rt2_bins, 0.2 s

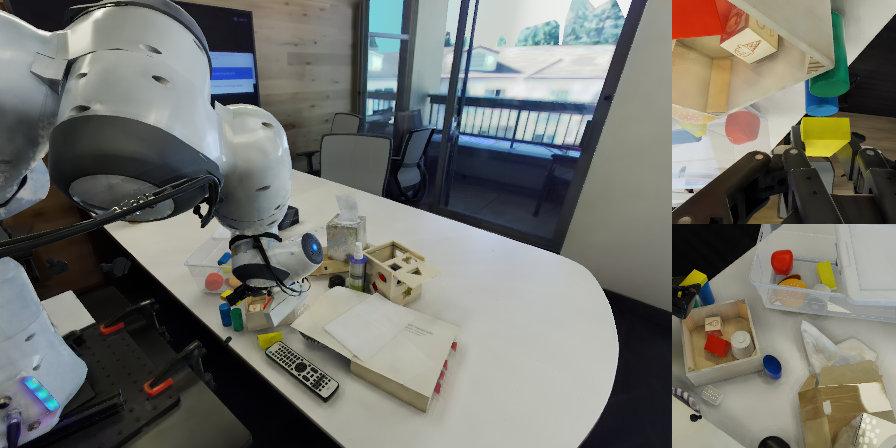R 403 66 100, -13 75 -65, -99 -16 1, 29. Camera 35 -595 647, 70 58 -43, 64 -77 -1

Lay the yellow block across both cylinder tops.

0 127 128 123 128 128 128 254
